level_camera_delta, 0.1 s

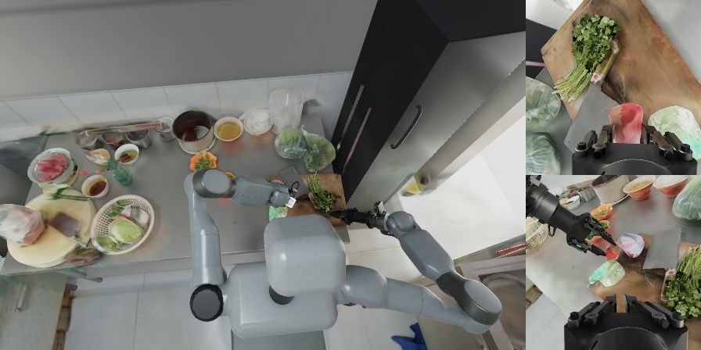R 291 1220 465, -74 57 35, 62 39 68, 14. L 101 1289 575, 27 90 34, -48 44 -76, 40. Camera 1430, -2 87 48, 100 2 0

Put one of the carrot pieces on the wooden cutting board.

R500500500500500500501 L527518502503508501490
